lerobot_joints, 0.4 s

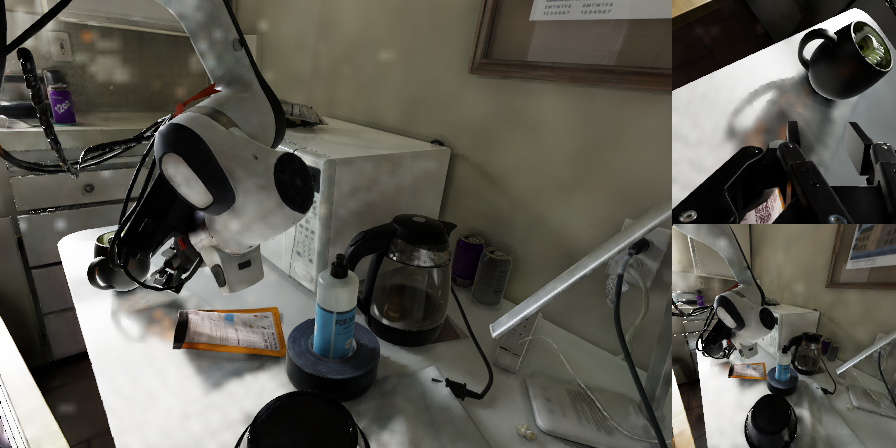R joints -41 3 22 -155 51 117 -19, 310 68 143, -12 79 -61, 70 50 51, 39. Camera 68 -510 473, 70 60 -38, 67 -73 8
{"j1.pos": -40.8, "j2.pos": 3.2, "j3.pos": 22.3, "j4.pos": -155.1, "j5.pos": 50.9, "j6.pos": 116.8, "j7.pos": -19.0, "grip.pos": 44}

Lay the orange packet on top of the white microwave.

{"j1.pos": -44.7, "j2.pos": -2.4, "j3.pos": 17.7, "j4.pos": -161.6, "j5.pos": 55.9, "j6.pos": 121.7, "j7.pos": -38.1, "grip.pos": 43}
